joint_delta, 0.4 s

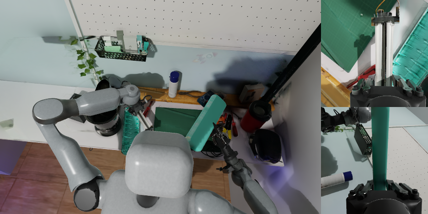R joints 40 -24 -107 118 -33 29 56, 382 -285 258, 69 57 45, -25 -40 88, 29. L joints 117 54 -87 -102 -15 4 64, 504 123 106, 21 -8 -97, -59 78 -19, 39. Camera -114 -40 1119, 56 3 -83, 9 -100 2

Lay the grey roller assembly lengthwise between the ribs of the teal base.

R500500500500500500500471 L483465516450554353513461
